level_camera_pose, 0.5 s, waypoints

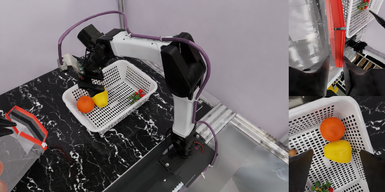R -224 534 501, -66 75 -9, -36 -21 91, 87. L -414 492 287, 52 67 53, 46 -74 49, 25. Camera 698, 0 77 64, 100 0 0
R444633375434575491464479591087 L396623322552567553546426549025

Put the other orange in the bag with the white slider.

R449643376437578493464480591088 L396623322552567553546426549000
